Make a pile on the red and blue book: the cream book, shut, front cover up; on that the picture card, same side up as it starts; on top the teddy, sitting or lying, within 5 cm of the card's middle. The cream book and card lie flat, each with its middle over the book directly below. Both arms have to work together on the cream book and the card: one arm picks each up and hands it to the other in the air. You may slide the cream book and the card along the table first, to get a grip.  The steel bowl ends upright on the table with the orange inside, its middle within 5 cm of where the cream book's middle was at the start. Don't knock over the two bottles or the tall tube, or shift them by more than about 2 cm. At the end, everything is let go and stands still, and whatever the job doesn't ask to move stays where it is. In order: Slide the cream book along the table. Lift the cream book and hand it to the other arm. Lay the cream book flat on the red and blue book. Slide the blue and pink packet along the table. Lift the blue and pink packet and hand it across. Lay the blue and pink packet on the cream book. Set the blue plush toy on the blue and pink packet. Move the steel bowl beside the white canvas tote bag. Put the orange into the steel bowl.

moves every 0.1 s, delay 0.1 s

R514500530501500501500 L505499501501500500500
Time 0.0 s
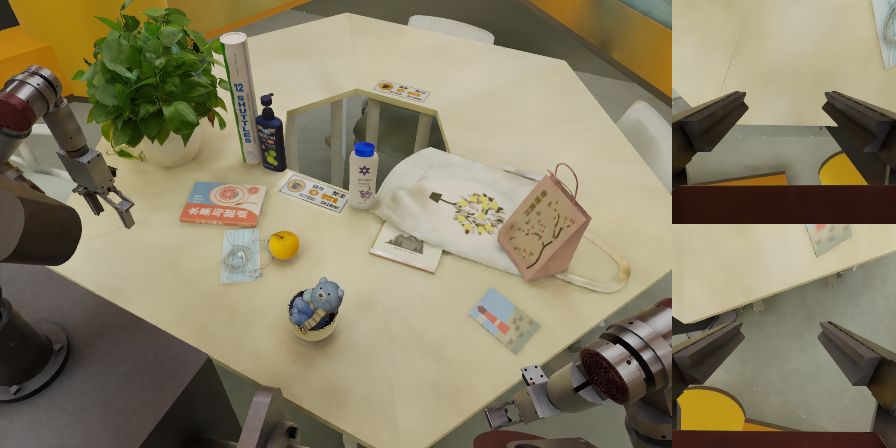C546 R579692323512596525597483519082e604648271 L374691432501600501589499455082e326644427

R529500559502501501500 L507497503502499499500
R513501558505504502500 L513495504504499498500e499486506
R490501547508504504500e496502519 L518494505505499498500e501481508
R475502544509503504500e493506517 L525492507507499498500
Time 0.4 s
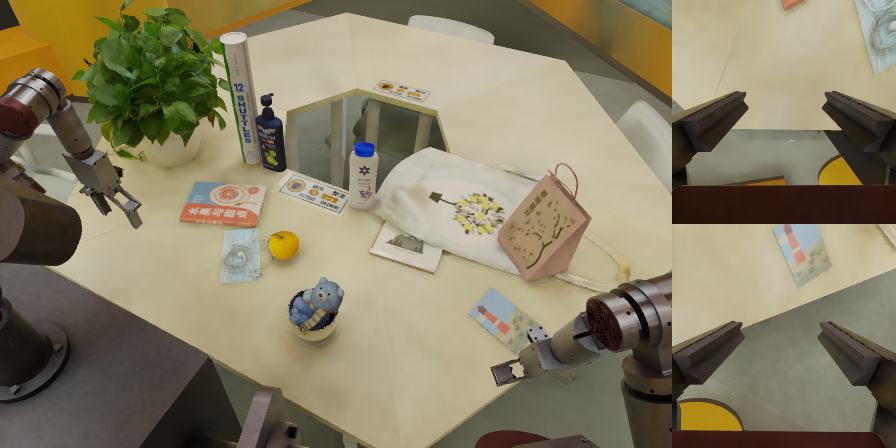C546 R585693343511595530597483516082e602649278 L379690433504600505589499455082e328642428

R470502544510503504500 L532490508508498497500
R465503543511502505500 L538489509509499496495e526487510
R463504539511503505500 L541488509510499496495e527484510
R466504542510503505500 L543487511511499496494
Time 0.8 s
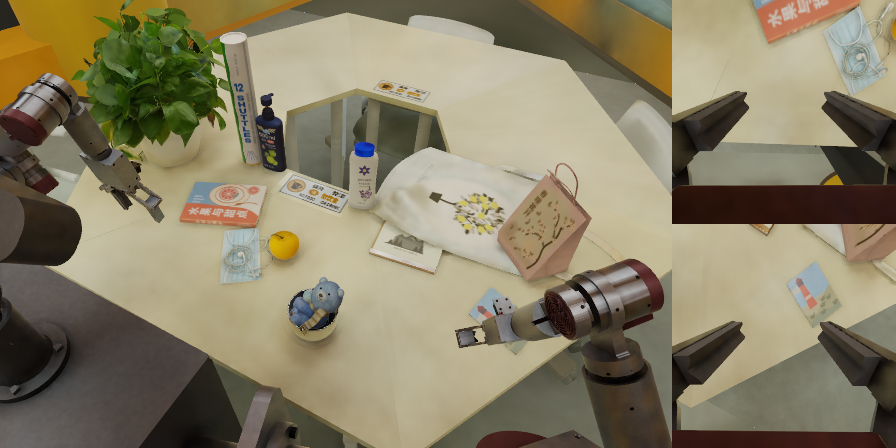C546 R572694362507589544599488509082e597653285 L393687435508598517590500457080e337637431

R470505547510503505500 L544487510511499495500
R474505552510503506500 L543487509510499495495
R475505554510503505500 L543488509510499496500
R477508556511504504500 L543488509511499496495
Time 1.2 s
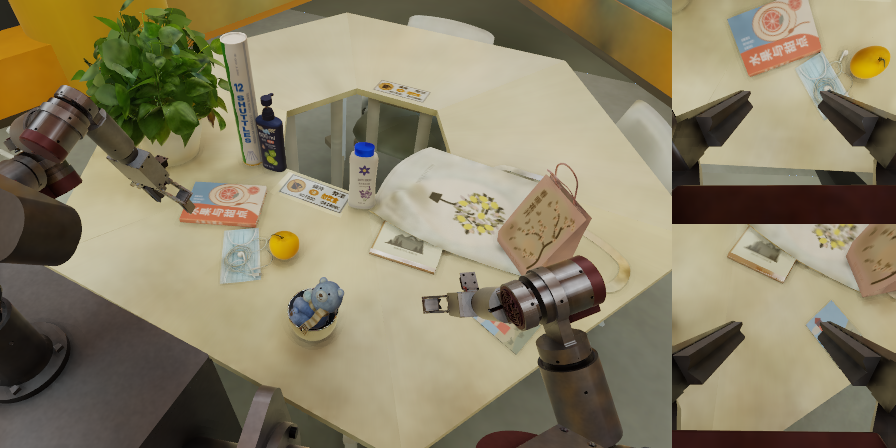C546 R560695384503582558600494503082e589660292 L412682439515594532591500458074e352634433

R477511557511504504500 L543487509511499496500e532487499
R478518555511505503492 L539488509509498496500e528487498
R478524553511506501492 L536488509509498496500
R481526546509505500488 L528491507507499497500
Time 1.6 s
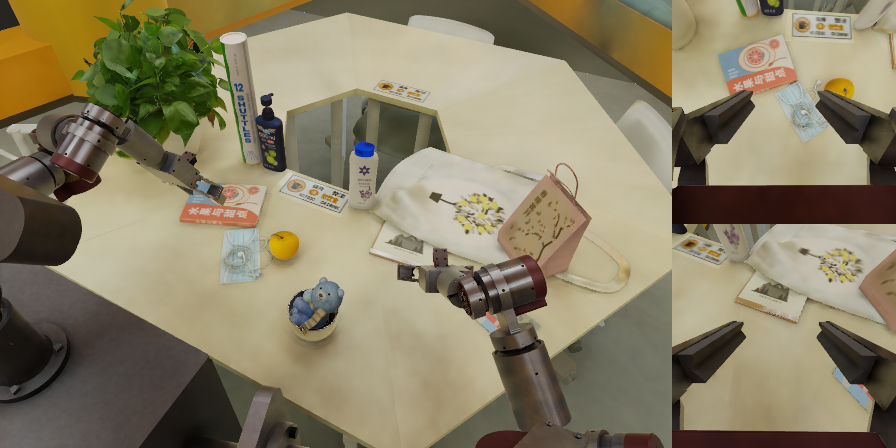C546 R551701409505570571600498495078e579666297 L430678442520587545591500460071e366631432

R483524538508504500493 L522493506506499498500
R489517525506503500494 L515495506504498498500
R492512515503502500500 L510496504503499499500
R498507507 L504497504
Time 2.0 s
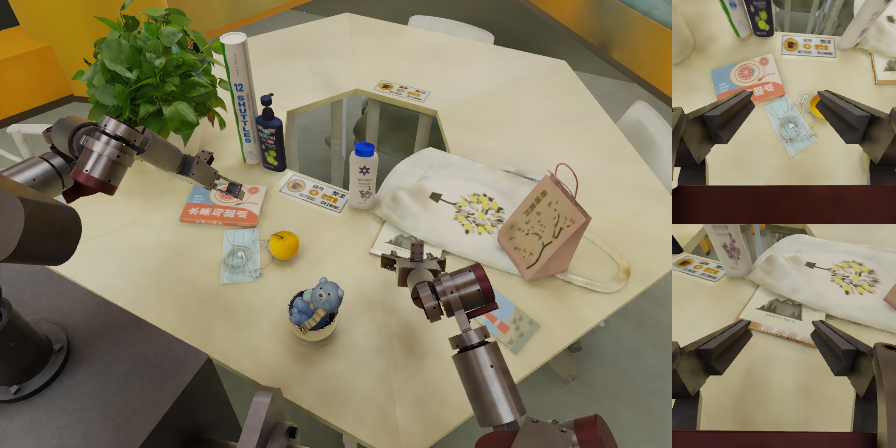C546 R545708423509561579599499490068e569671300 L440676443523583552592500460071e373629430

R500503501 L500498503
R502501499 L497499503
R502502499 L497499504
R503502499 L497499504
R502501500 L498499502
hold
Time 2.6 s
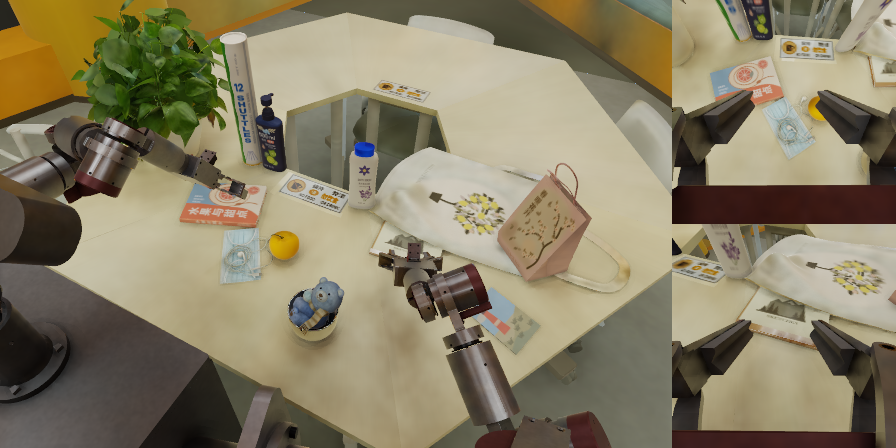C546 R544710424509561579599499489068e567672301 L441675443523582552592500460071e374629430

hold
hold
R501502505501501500500
R502503511501502500500
R504506523502505500500
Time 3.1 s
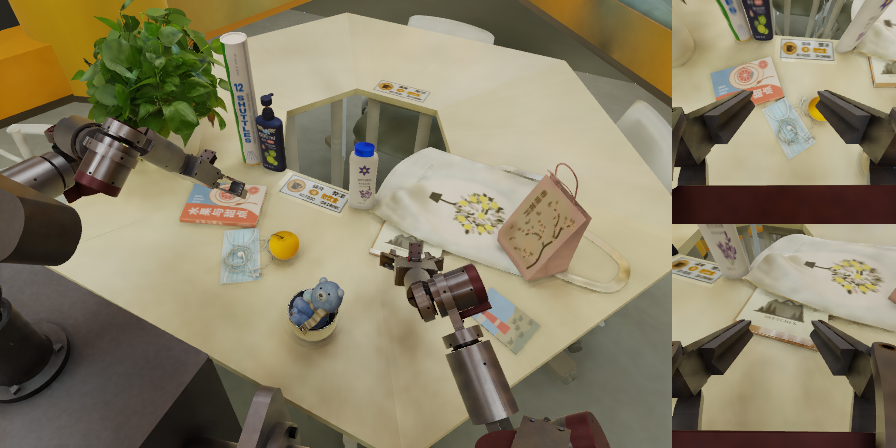C546 R545711426510561579599499488068e566672302 L441675443523582553592500460071e374629430

R505507533503507500500
R503509533503506499500
R502510531503505499500
R500511521
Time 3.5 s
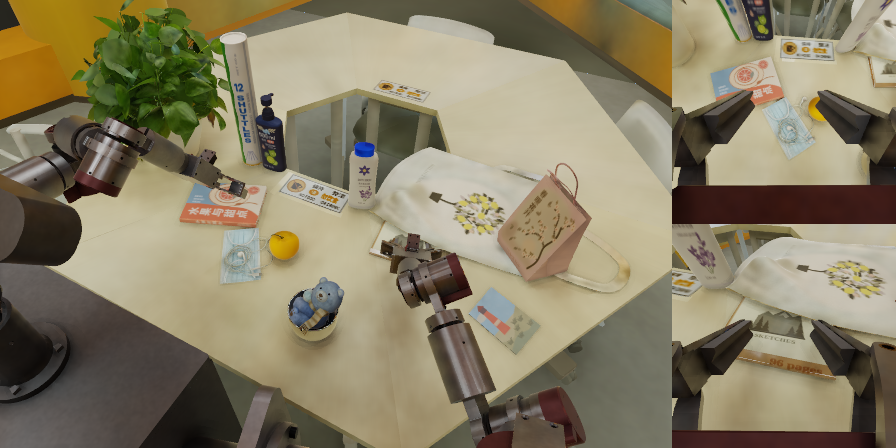C546 R548715438518558580598500478068e559670308 L441675443523582553592500460071e374629430

R499512511
R499509503
R499507499
R499507497e494505496
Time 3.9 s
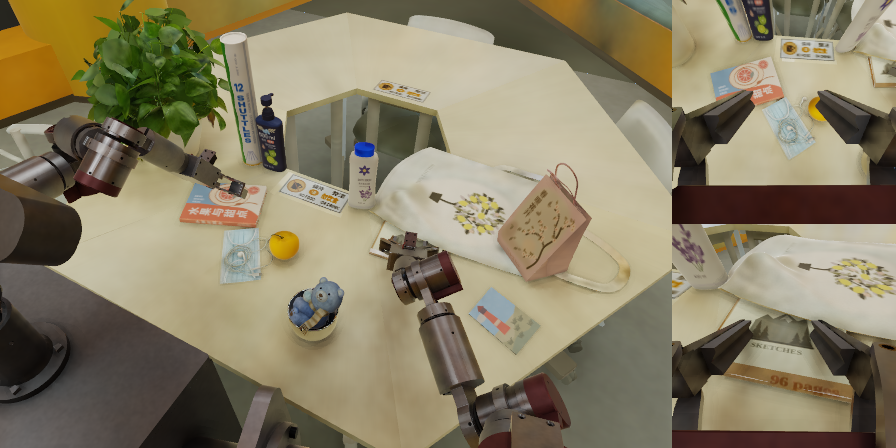C546 R548719442519557580597500477068e555669311 L441675443523582553592500460071e374629430

R498507496e493506495
R498505496
R499502498
hold
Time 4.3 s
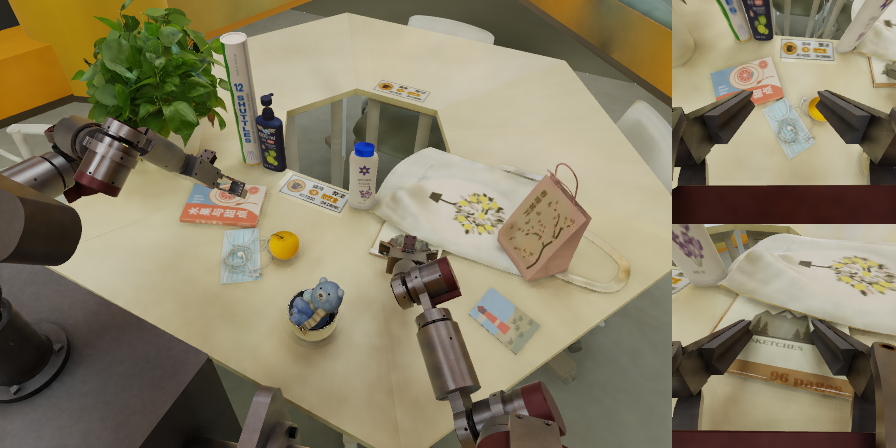C546 R548720441519556581597499477068e554671309 L441675443523582553592500460071e374629430

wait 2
R499504495
R498507491
R497506487
R497504485
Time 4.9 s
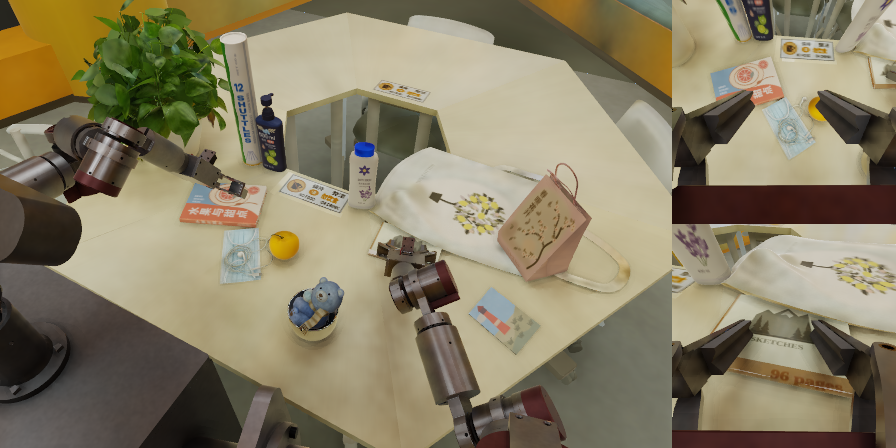C546 R546720440519555581598499478068e554672308 L441675443523582553592500460071e374629430

R498505484
R499505488
R499504488
R498503486
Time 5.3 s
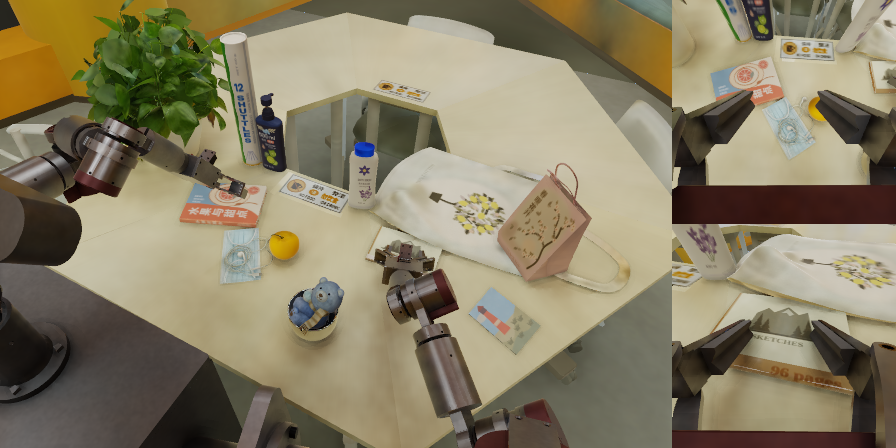C546 R545720435518555582598500478068e555675304 L441675443523582553592500460071e374629430

R498504484
R498505484
R498504485
R498504485
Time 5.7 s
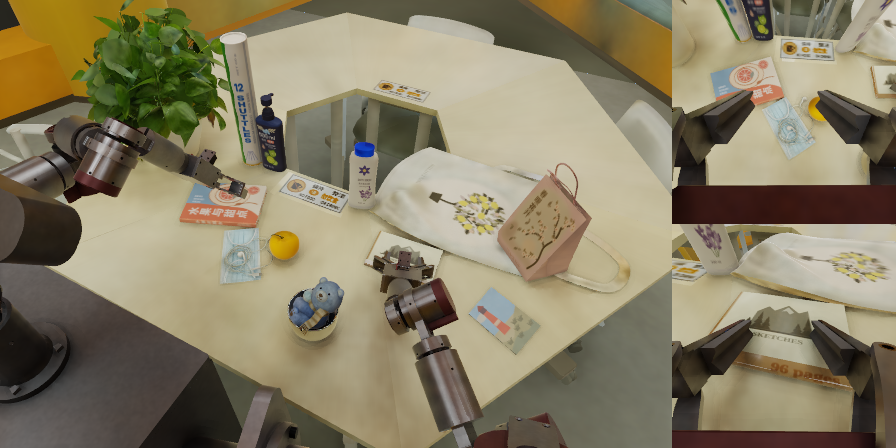C546 R543720430518555582598500478068e555677299 L441675443523582553592500460071e374629430

R498504484
R498504484
R498505484
R498504484
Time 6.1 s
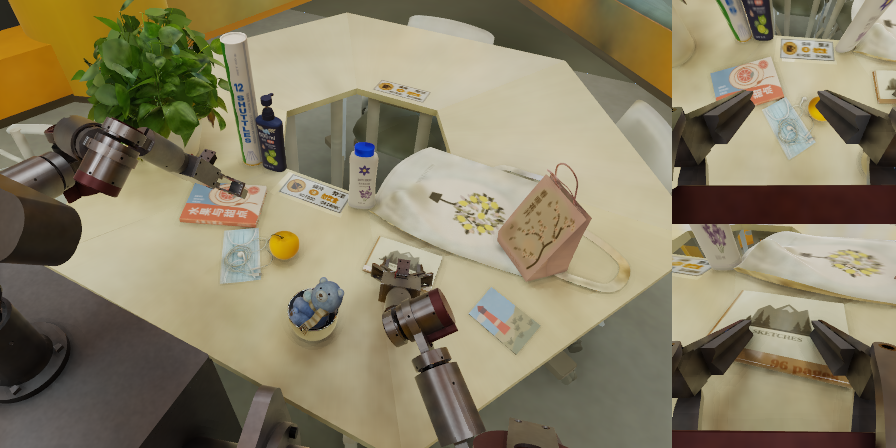C546 R542720424518555582598499478068e556679295 L441675443523582553592500460071e374629430

R498504484
R498504485
R497504485
R497504484
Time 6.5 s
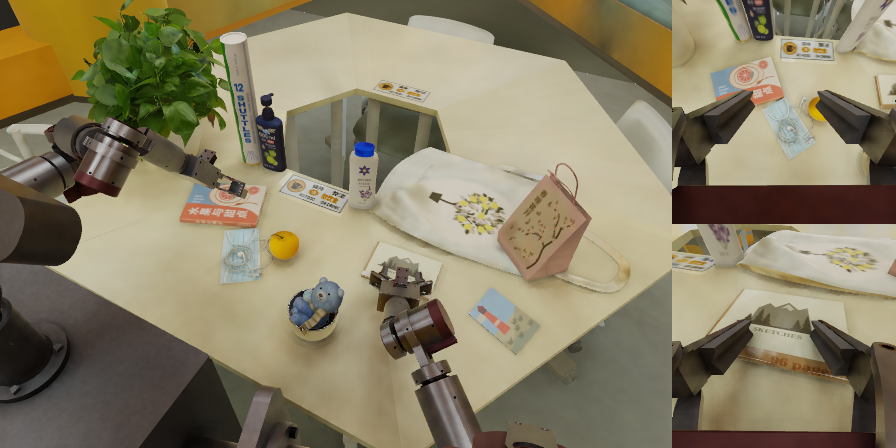C546 R541720419519555582598500478068e556681291 L441675443523582553592500460071e374629430

R498504484
R498504484
R498504484
R498505485
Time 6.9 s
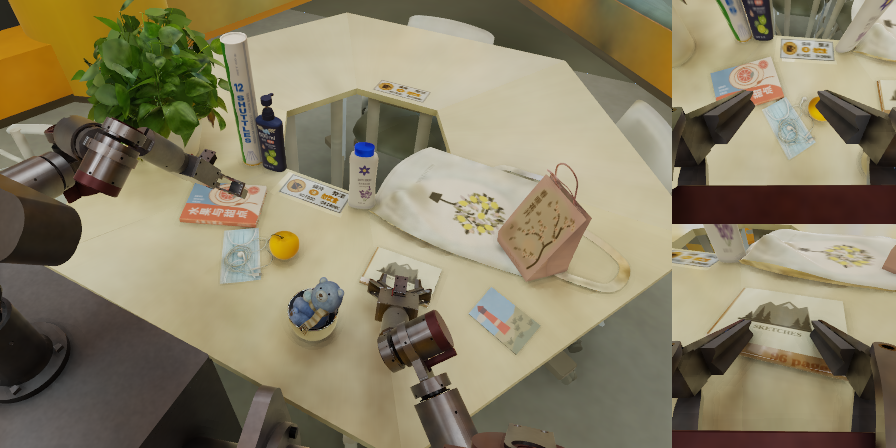C546 R540720413519555582598500478068e557682287 L441675443523582553592500460071e374629430

R498505488
R498499491497500501500
R499494493495499501500
R500486494493498502500
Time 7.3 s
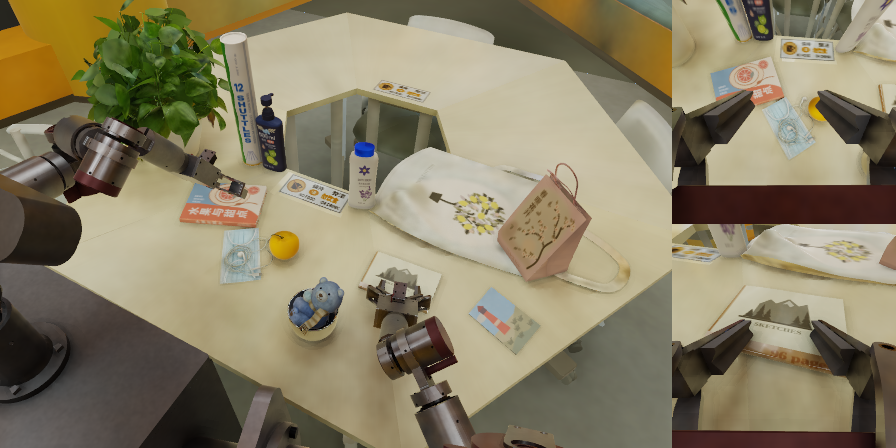C546 R539720408518557580598499479068e557682285 L441675443523582553592500460071e374629430

R500477495492497502500
R500478497493498502500
R500483499496499502500
R500491500
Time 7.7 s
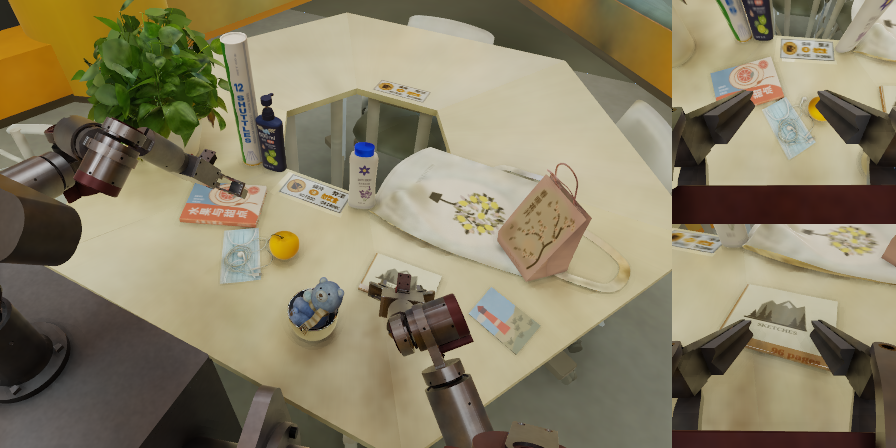C546 R538714405514567573598500482068e560679291 L441675443523582553592500460071e374629430

R500497501
hold
hold
R499500506498498499500
R498500512497497499500
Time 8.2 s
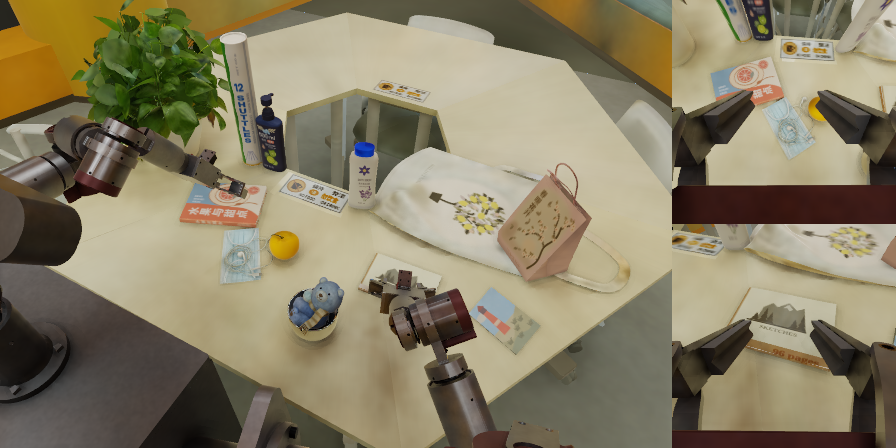C546 R538713405513568572598500482068e560678293 L441675443523582553592500460071e374629430

R495499522496494500500
R492500530494491501500
R491498535494491501506
R490497537493490501506
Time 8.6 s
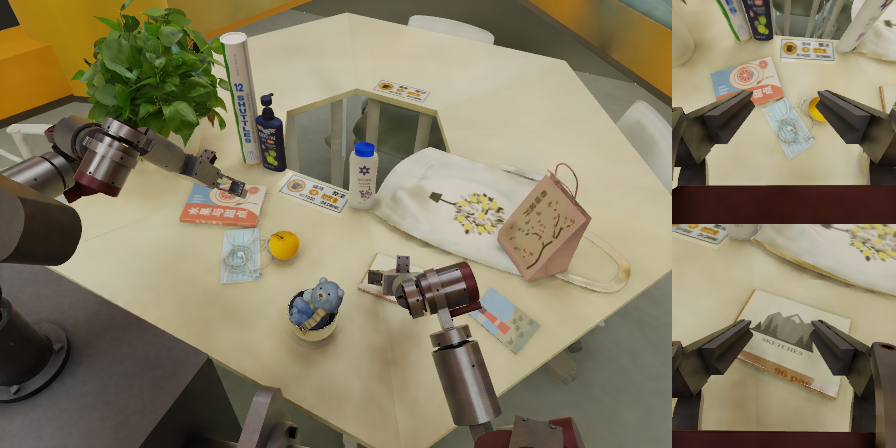C546 R537715414507574567600498493068e560673303 L441675443523582553592500460071e374629430

R490499536493490501507
R490499535494491501500
R491503530495493501505
R493505527496495501500
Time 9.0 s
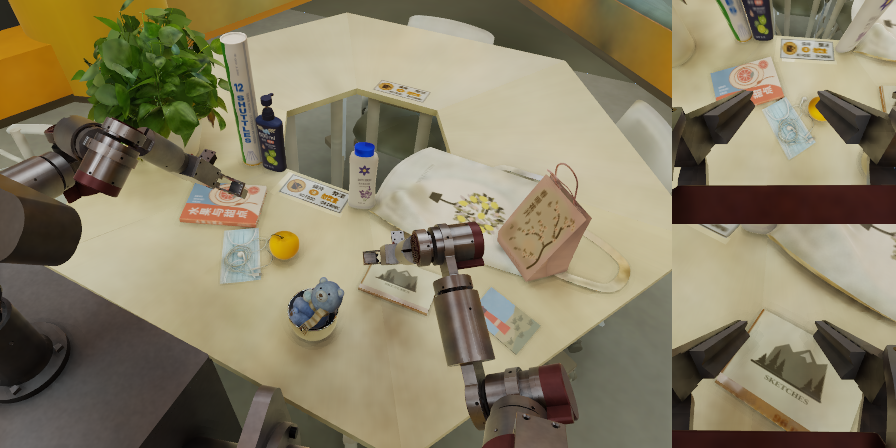C546 R534717428497581558600498507075e556662317 L441675443523582553592500460071e374629430

R494510517498497500500e482489513
R496513509e485500503
R496515503
R498514501
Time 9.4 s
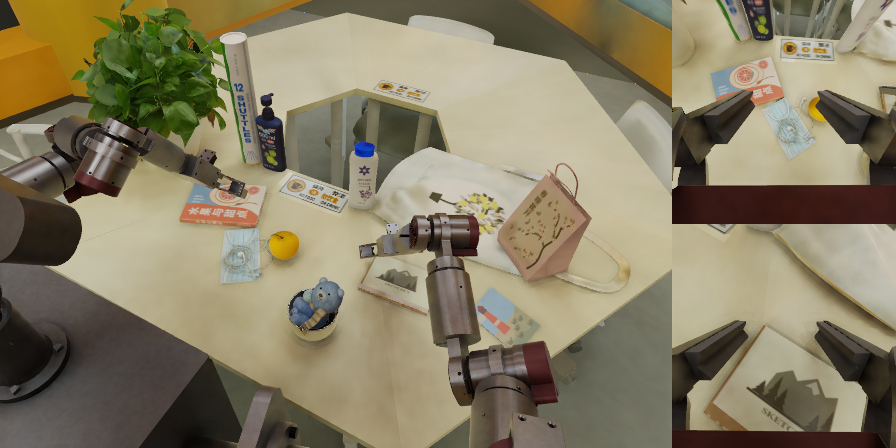C546 R532721435495583556599499511077e551658323 L441675443523582553592500460071e374629430

R500508495497500500500
R501503489494500500500
R504500479490500499500
R507500470488500498500e496494504
